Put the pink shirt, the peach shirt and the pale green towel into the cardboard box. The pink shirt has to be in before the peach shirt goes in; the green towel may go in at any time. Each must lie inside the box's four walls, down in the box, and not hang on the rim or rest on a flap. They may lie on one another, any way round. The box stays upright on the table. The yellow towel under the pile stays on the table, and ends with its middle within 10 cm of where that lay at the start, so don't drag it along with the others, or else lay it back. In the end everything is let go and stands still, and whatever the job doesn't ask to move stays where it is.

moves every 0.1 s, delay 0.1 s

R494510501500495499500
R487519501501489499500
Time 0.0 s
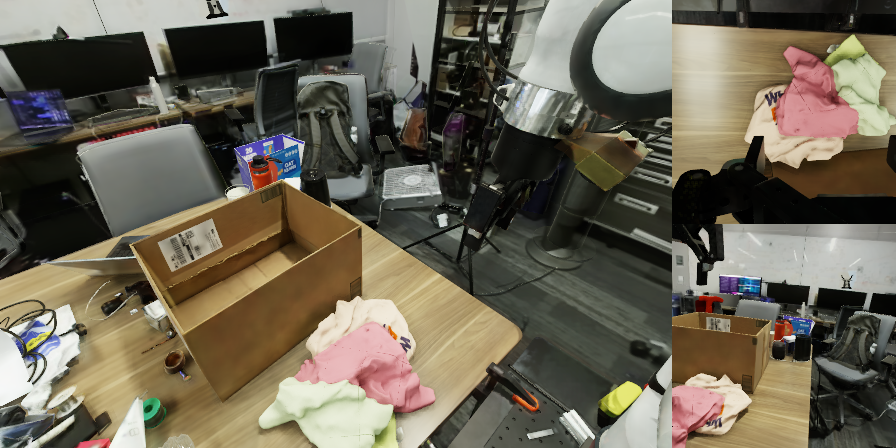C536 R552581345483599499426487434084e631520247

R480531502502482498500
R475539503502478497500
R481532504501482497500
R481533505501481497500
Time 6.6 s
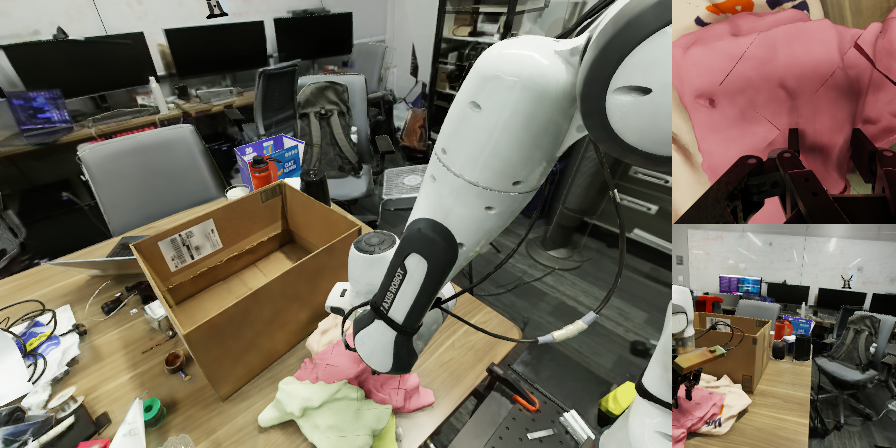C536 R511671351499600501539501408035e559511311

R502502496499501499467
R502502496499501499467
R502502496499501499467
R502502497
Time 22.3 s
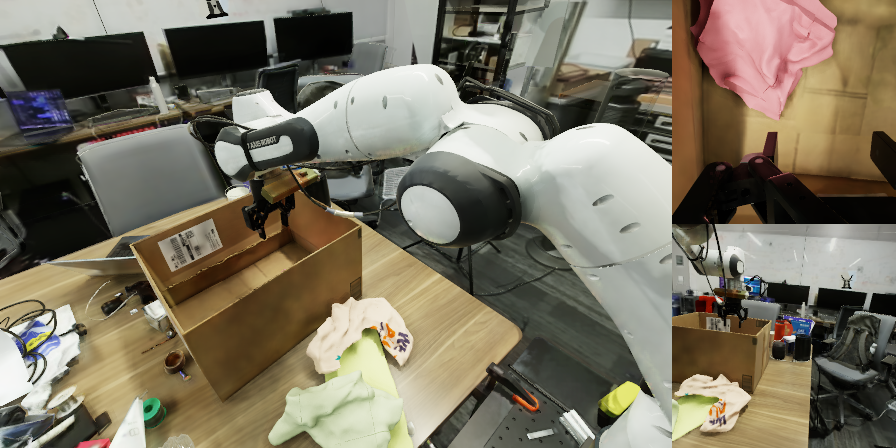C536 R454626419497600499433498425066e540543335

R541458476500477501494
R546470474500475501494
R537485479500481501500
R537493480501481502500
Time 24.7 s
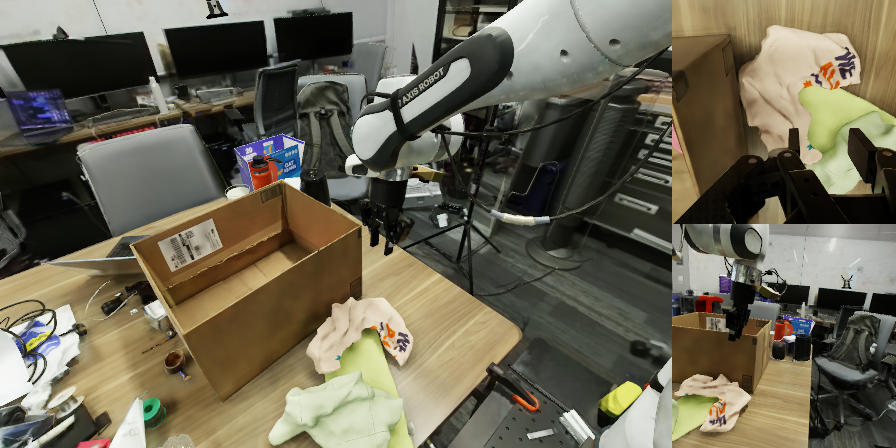C536 R519622389491599487564496423037e582503308

R495540511502492503500
R493540512502493503500
R492541513502493503500
R492539512502493502500
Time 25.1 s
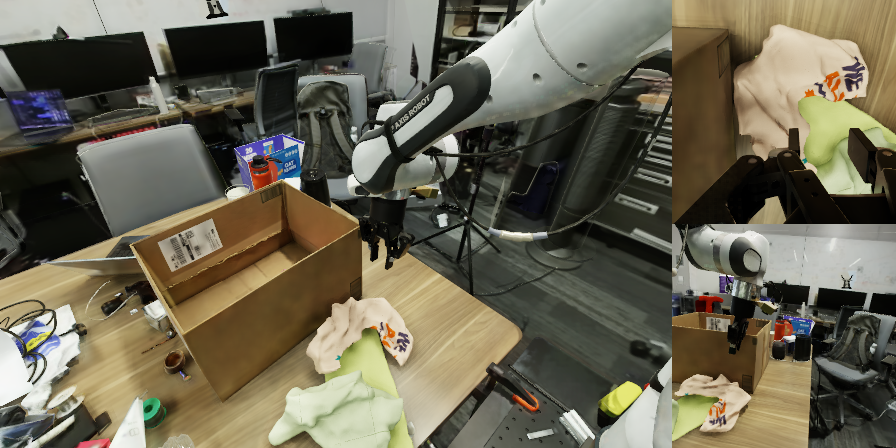C536 R519633389491599486571497429037e579505312

R492534512502494502500
R491529512502495502500
R491523512502496502500
R491518512502497503500
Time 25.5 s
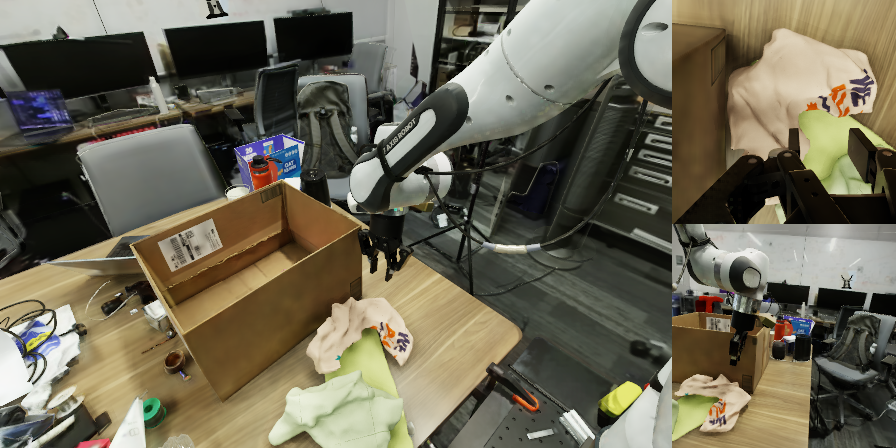C536 R520643390492599486575497434037e575507317

R490515512502498503500
R490513512502498503500
R490513512502498502500
R490513512502498502500
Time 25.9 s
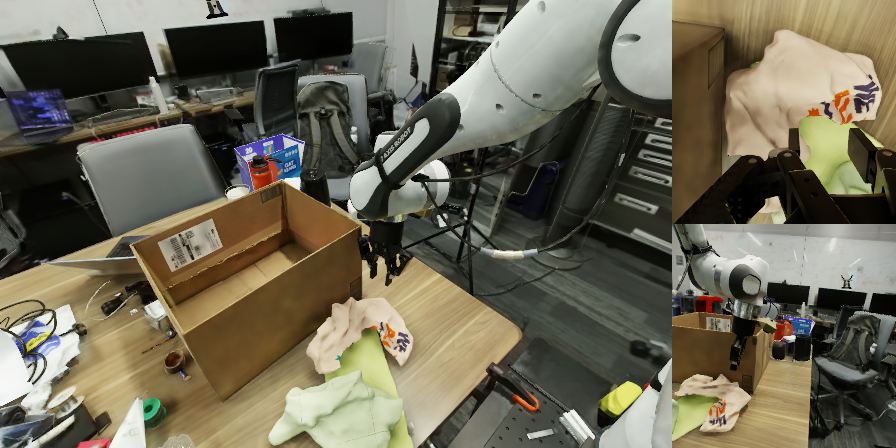C536 R520646390492599485577497436037e574509320

R490512512502499502500
R490510512502499502500
R490507512502500502500
R490505512502500502500
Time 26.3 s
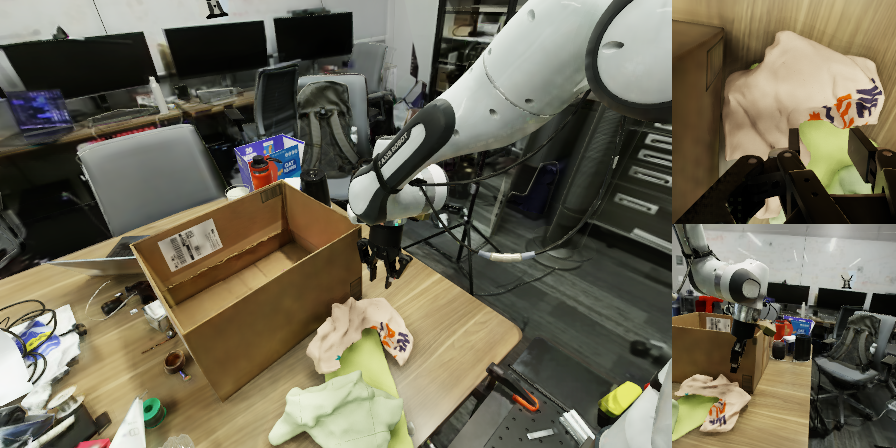C536 R519649390492599485578497437037e573510321

R491504512502500503500
R491503511502500503500
R491503511502500502500
R493503509
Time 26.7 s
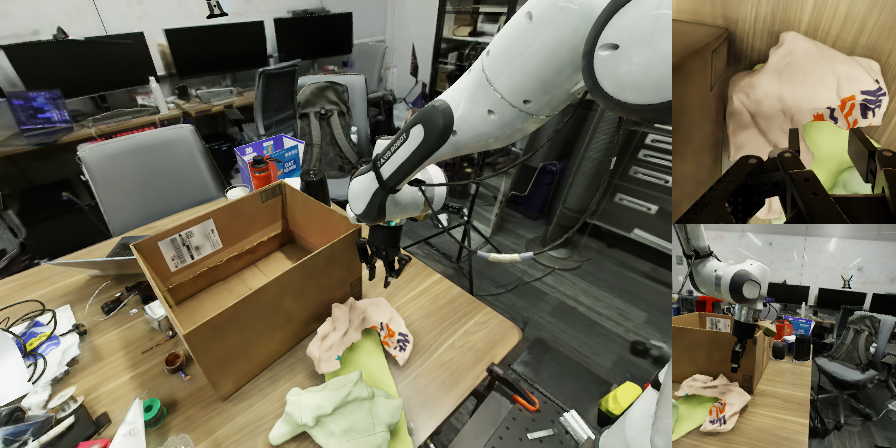C536 R519649391491599486578498437037e572510322

R494503506
R497502504
R499501501
hold
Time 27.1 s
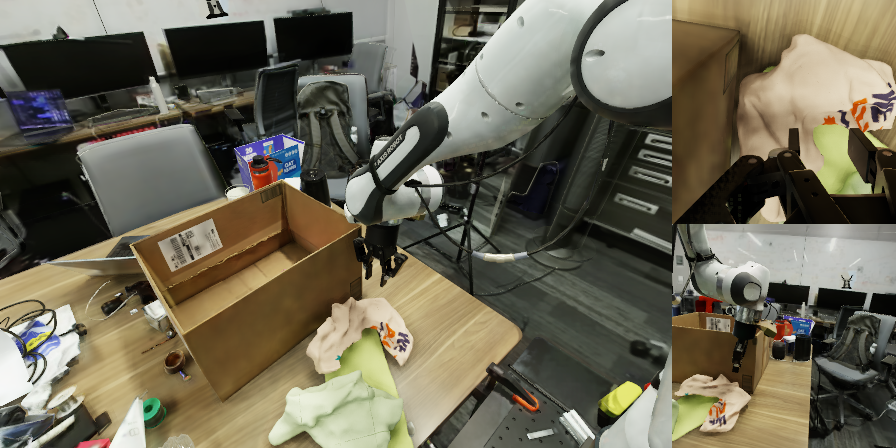C536 R517650393490599487578499437037e572511323

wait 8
R499513498500499501500
R496528496500497501500
R496530496
R496540495499497500500
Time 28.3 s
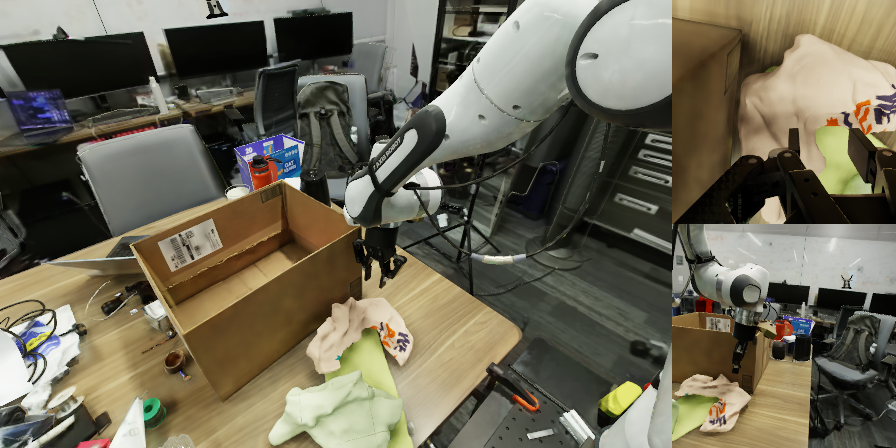C536 R516652393490599487579500438037e571512324

R495546495499497501500
R495544497499497501500
R495545497
R495544498
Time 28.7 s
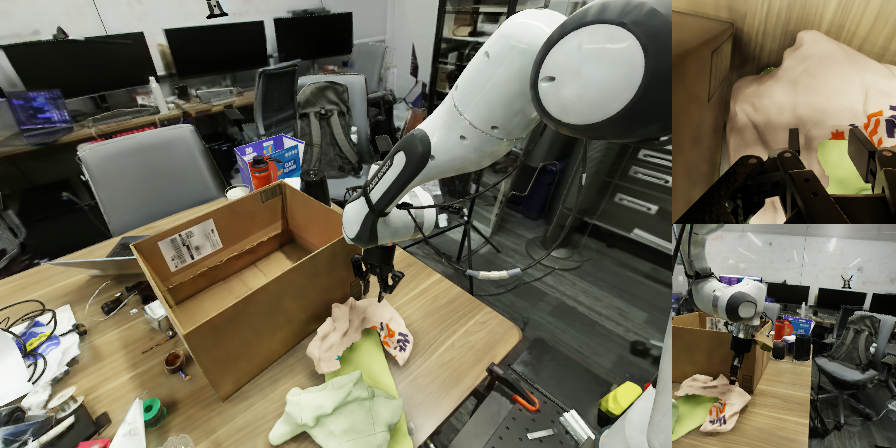C536 R515663391490599486580500441037e567517329

R494537499
R494532501
R494522502
R495513504
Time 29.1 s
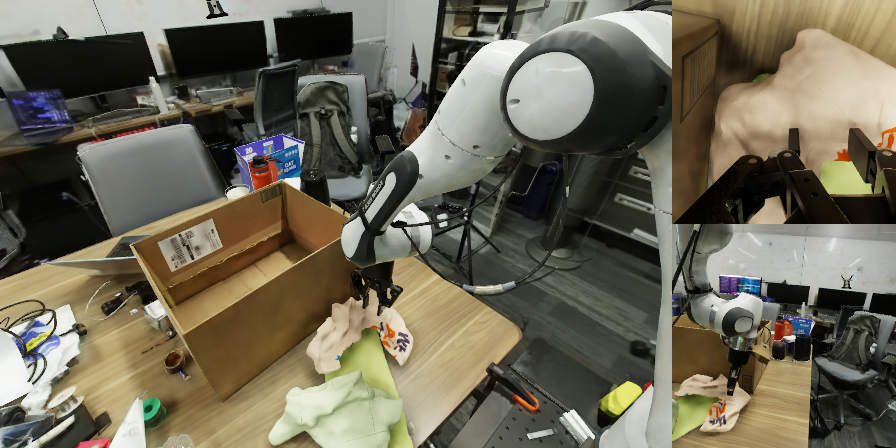C536 R515673389490599486581500441037e564521334

R496507504499500501464
R497505504499500501464
R498505503499500501466
R498505501499499500475
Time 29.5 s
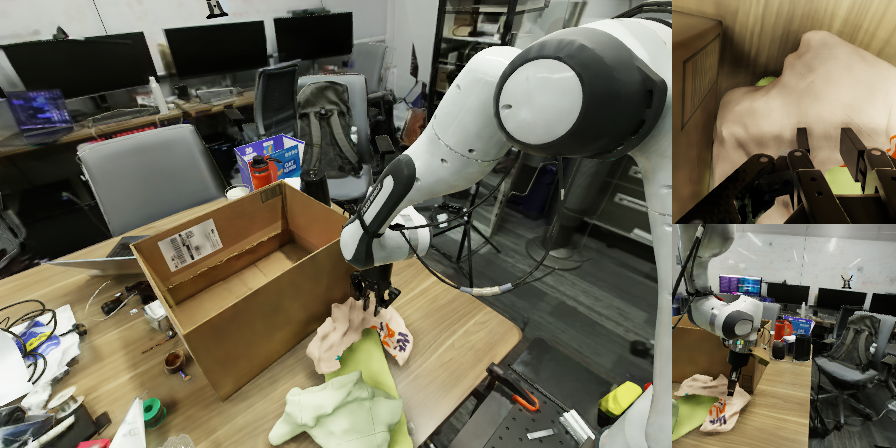C536 R514674390490598486581500441021e563523335

R499505500499499500484
R499504500499499500491
R499503500499500500491
R500501499500500500491
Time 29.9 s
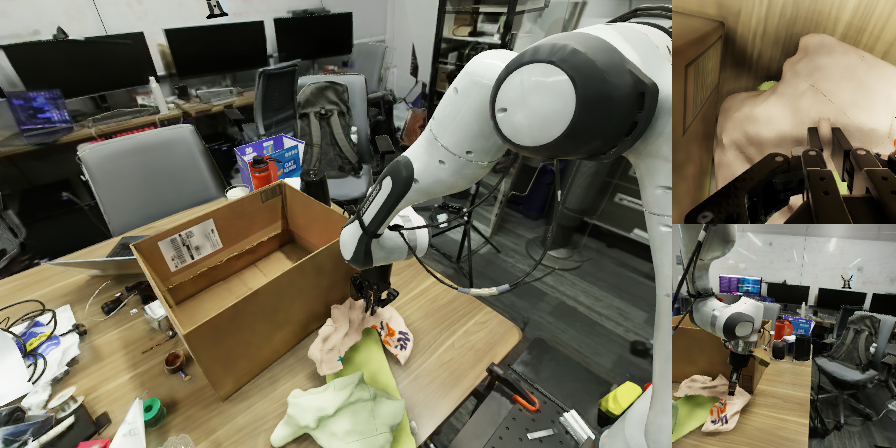C536 R514676390489598486581500441009e563523336

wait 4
R499493497
R498486495
R495472492
R494459489
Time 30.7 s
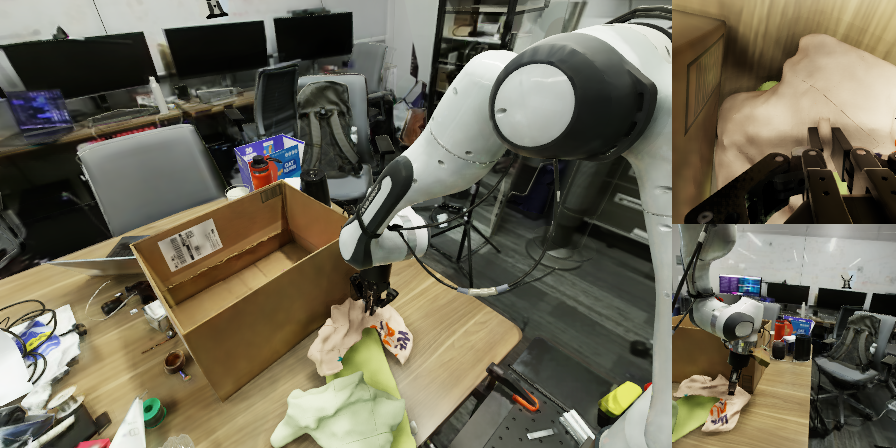C536 R513675390489598485581500441009e563523335

R492442485
R492430482
R492420477
R492415474
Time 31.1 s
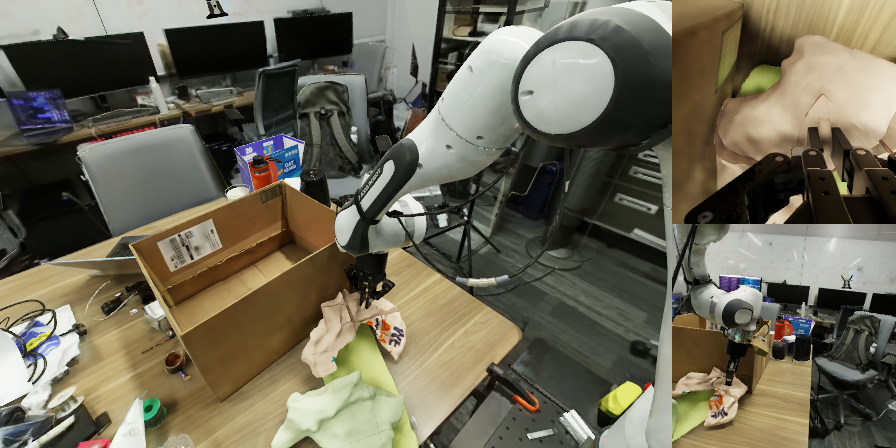C536 R510664388488598484581500442009e566518330

R493414472502501498491
R495415472502502497491
R498418474502502497491
R499420475502503497491
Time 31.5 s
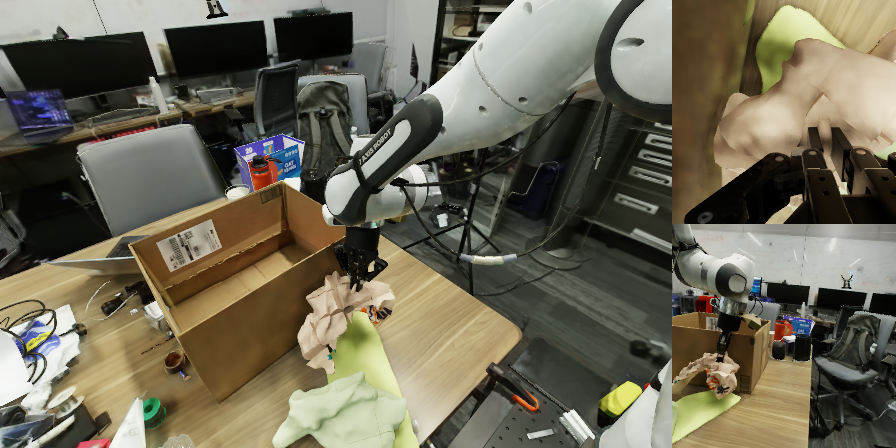C536 R504642382488598483582501443009e572509318

R500427477502503497491
R501433480502503497491
R503453486503503497491
R505471492503503497491
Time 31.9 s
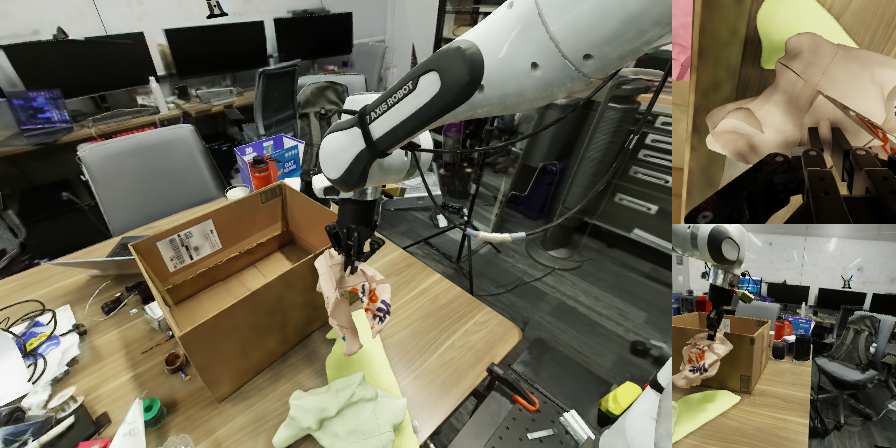C536 R501622376488598483583500444009e579503308

R506485496502504497491
R507493498502504497491
R507495499502504497491
R507495499502503497491
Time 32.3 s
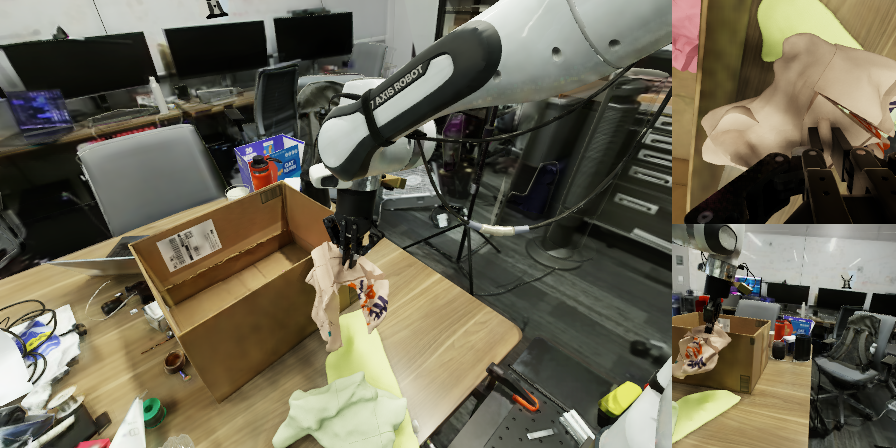C536 R501618375488598484582501443009e581502305

R506495498501503498491
R504495498
R503495498
R503497499
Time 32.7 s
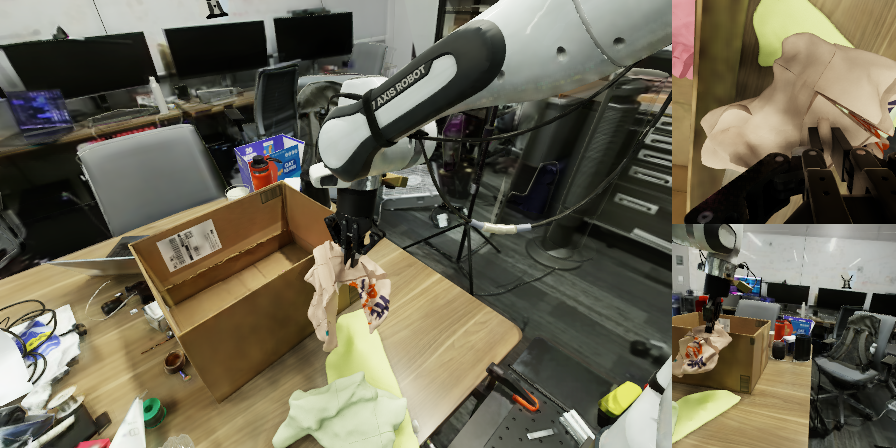C536 R502617375490598485581499441009e581502304

R502499499
hold
hold
hold
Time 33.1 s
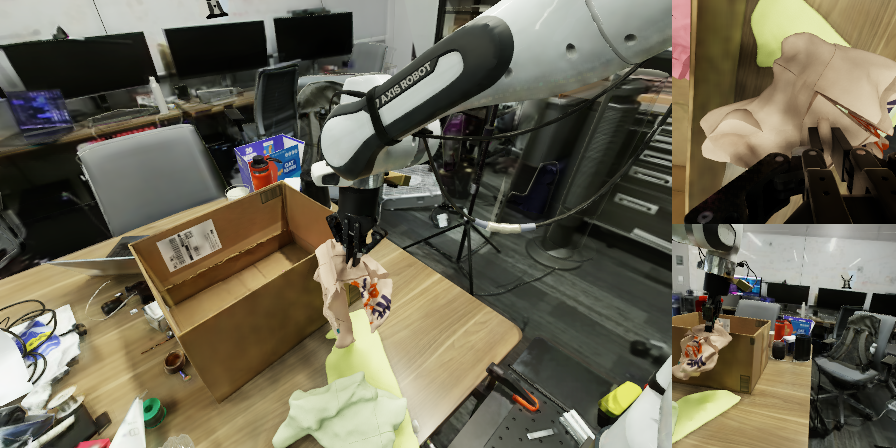C536 R503616375490598485581499441009e582502303

hold
hold
hold
hold
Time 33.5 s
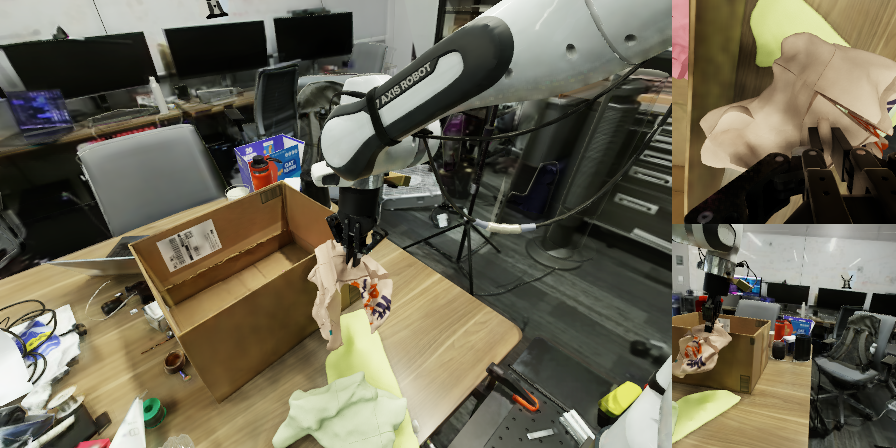C536 R503616375490598485581499441009e582502303

hold
hold
hold
hold
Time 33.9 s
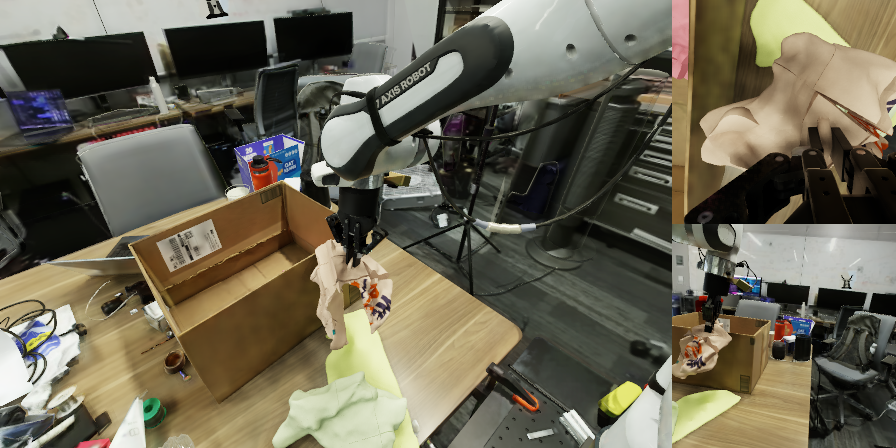C536 R503616375490598485581499441009e582502303

hold
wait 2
R500482497
R501463492
R503441486
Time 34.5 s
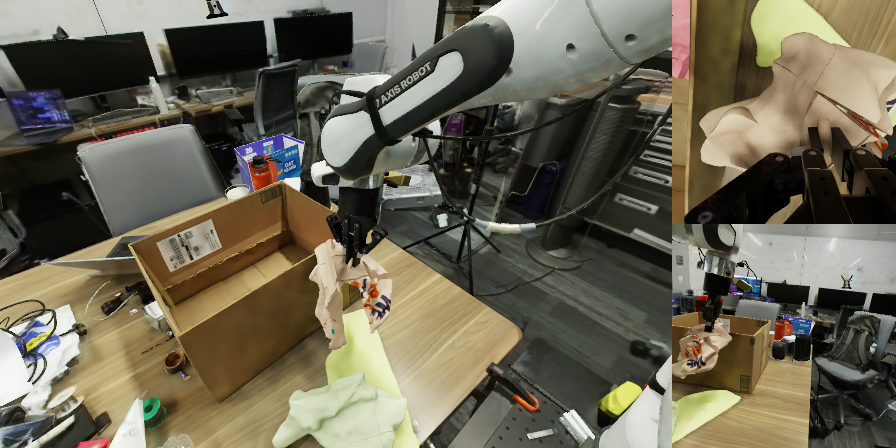C536 R503616375490598485581499441009e583501302

R505425481
R507417478
R509416477
R502420481502504500491
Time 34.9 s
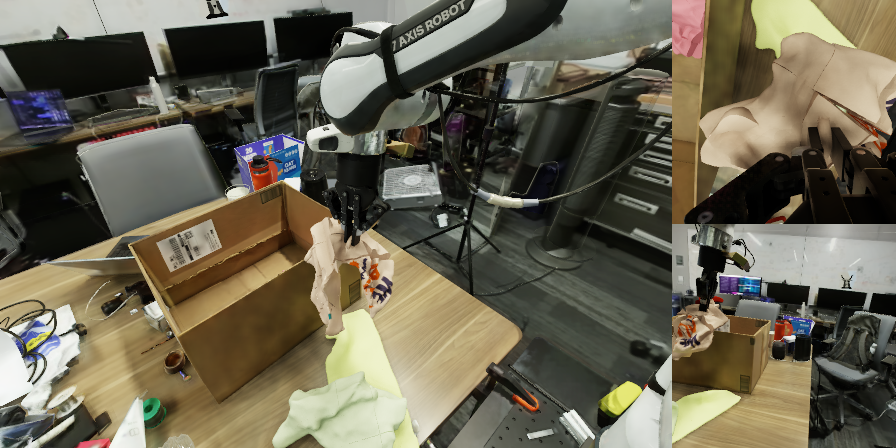C536 R503596370489598484582500442009e588500295

R494423486502506500491
R480442496502511500491
R468459505502514500491
R460474513501516500491
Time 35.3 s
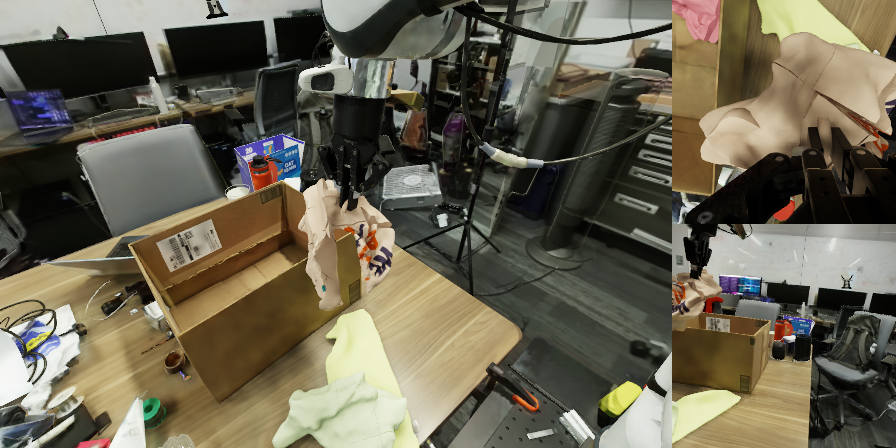C536 R501574367486598488578503437009e593499289

R469487512500512499491
R465495517500512499491
R461499521501513499491
R454500524502516500491
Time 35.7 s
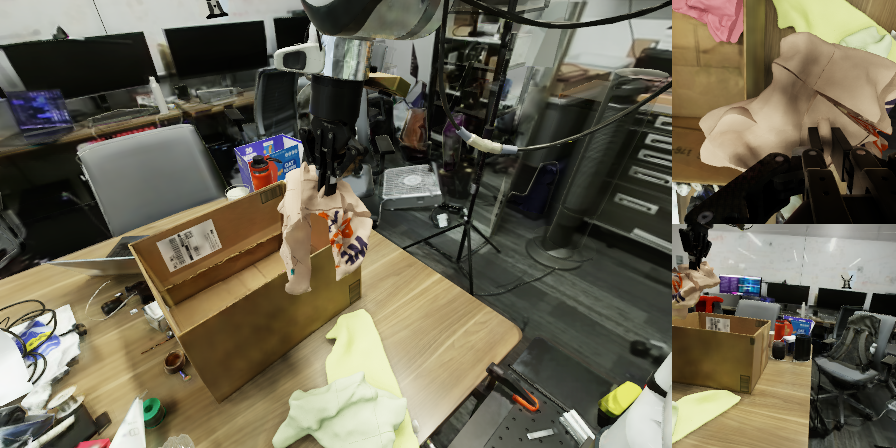C536 R492569369484598490569504428009e589499292

R461500520502512501491
R459500521502513501491
R457499523502514501491
R452498526502516502491
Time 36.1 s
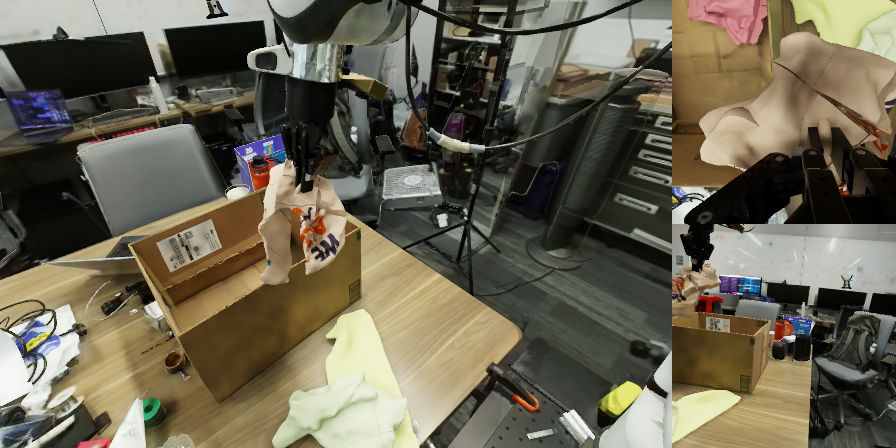C536 R482570374482598494560506420009e583501298

R460499521502513502491
R458500522502513502491
R456500523502515502491
R450498525503516502491
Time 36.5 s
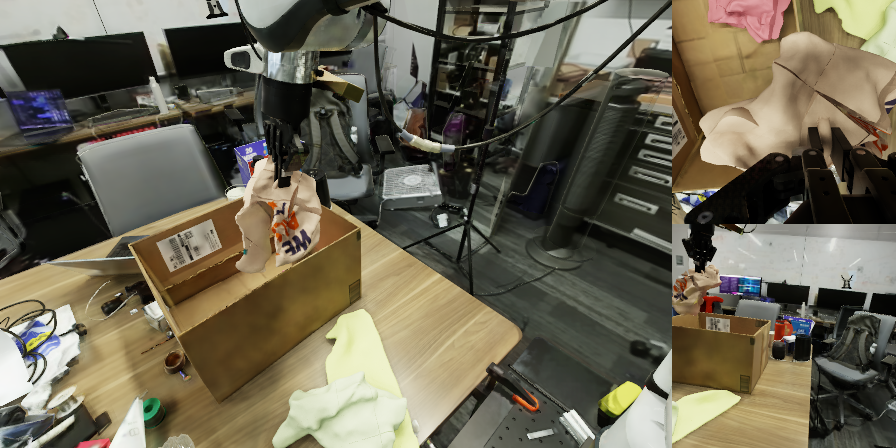C536 R471570379480598498549508413009e577503303

R459498520502513502491
R457499521502513502491
R455499523502514502491
R450498526502516502491
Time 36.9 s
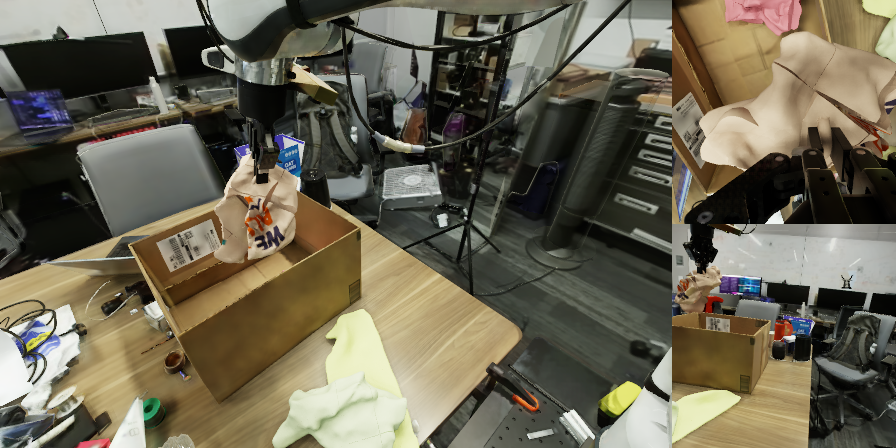C536 R461570384479598503537511408009e571506309

R458499521502513502491
R456503522502513502491
R455506524502514502491
R450507527502516502491
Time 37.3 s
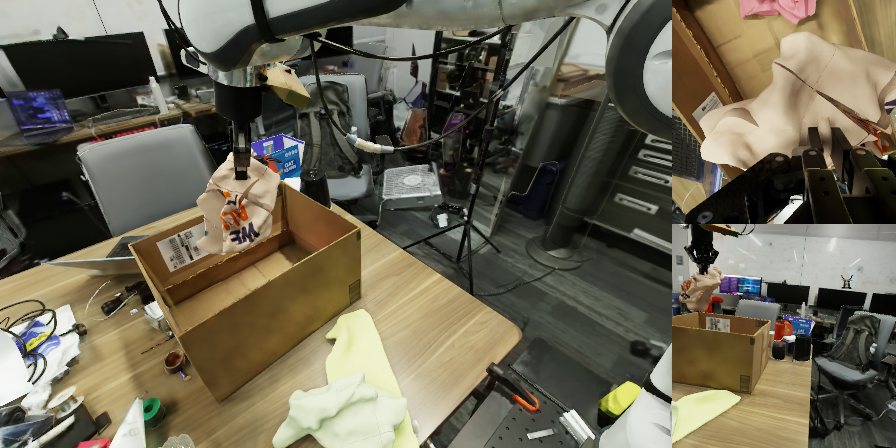C536 R451570389478597507525513404009e563510314

R459506522502513502491
R463516520501511501491
R467525519500510500491
R467532520500511499491
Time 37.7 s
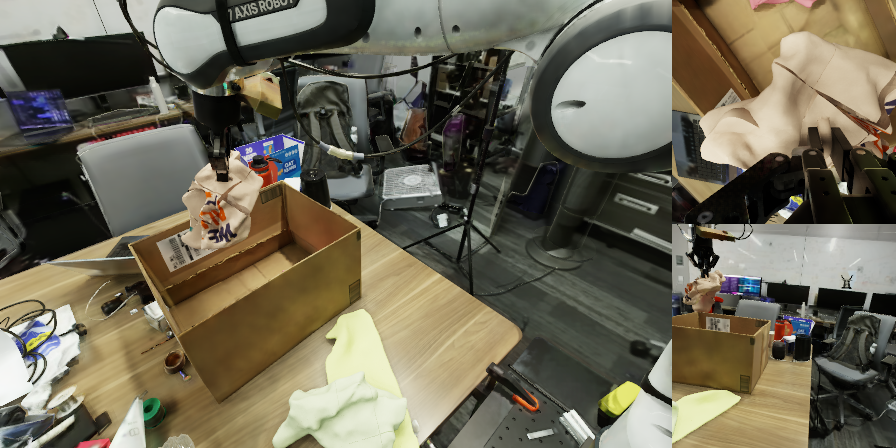C536 R440574393478597511513514402009e555517319

R474525516500509499491
R480530513500506498491
R486534510499504497491
R490540508499504497491
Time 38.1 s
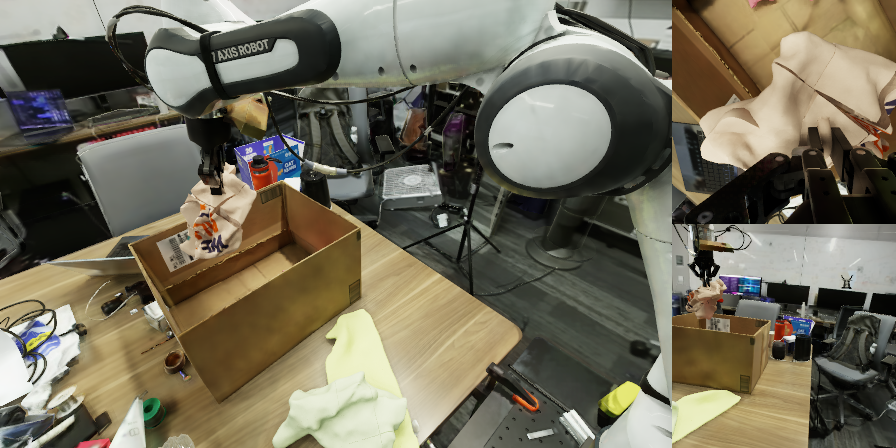C536 R435583397481597511507513401009e548524323

R492532507499503498491
R493534506499502498491
R493536506499502497491
R494542505499502497491
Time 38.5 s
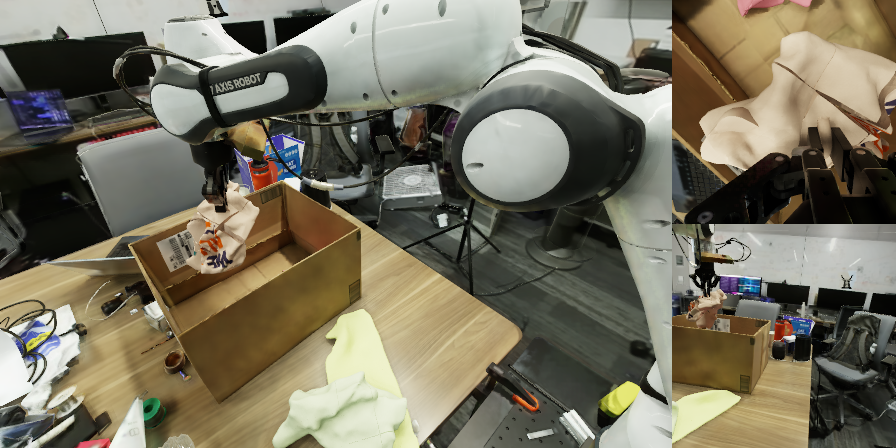C536 R434594397485598509506510401009e545528325

R493534506
R493536506500502498491
R494538505500502498491
R494543505499502497491
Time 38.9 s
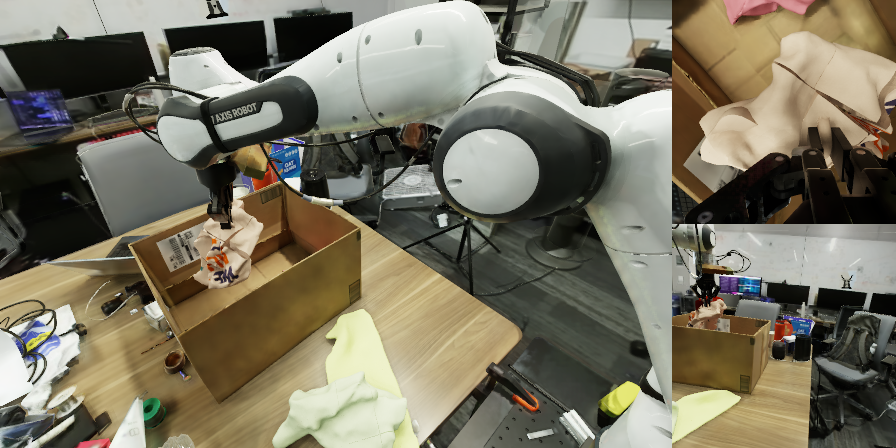C536 R434606397488599506506507400009e542532327

R494534505
R494537506500501498491
R494538506500501498491
R494543506499501497491
